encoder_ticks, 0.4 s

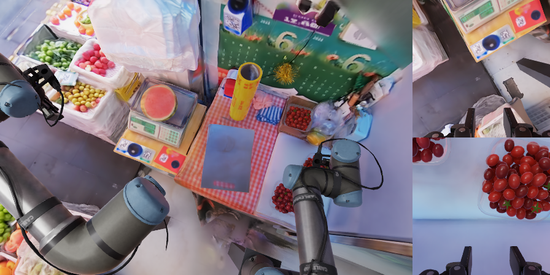R joints -80 -88 -116 -72 67 -79, 457 -461 178, 0 -37 -93, 100 0 0, 44. L joints -24 -74 -91 -103 91 96, 270 592 406, 1 0 -100, -50 -87 -1, 33. Camera 127 -16 1126, 31 12 -94, 35 -94 0
1140,1051,733,1230,2812,1155,44,1779,1203,1010,877,3080,3140,33

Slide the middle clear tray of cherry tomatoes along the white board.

1101,988,686,1356,2808,1108,44,1897,1105,1079,902,3079,3185,34
